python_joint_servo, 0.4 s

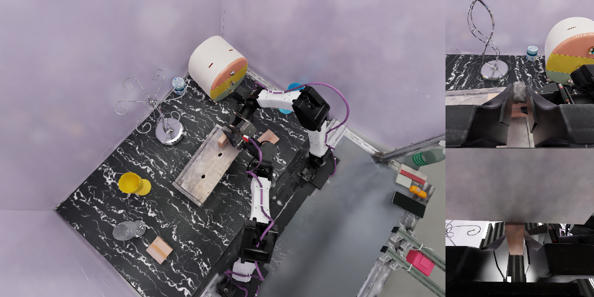R joints 2 120 78 -42 -86 96, 378 -122 184, -3 100 -7, -100 -3 0, 21. L joints -63 119 83 40 -61 1, 379 -105 238, 100 -3 3, -3 -100 5, 22. Camera 207 161 1056, 16 -23 -96, -79 -62 1
right.servo_j([0.031, 2.087, 1.362, -0.738, -1.509, 1.682])
right.gripper.move(0.021)
left.servo_j([-1.095, 2.072, 1.456, 0.695, -1.066, 0.024])
left.gripper.move(0.022)

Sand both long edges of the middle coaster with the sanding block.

right.servo_j([0.037, 2.092, 1.364, -0.734, -1.511, 1.679])
right.gripper.move(0.000)
left.servo_j([-1.076, 2.067, 1.461, 0.640, -1.430, 0.022])
left.gripper.move(0.000)
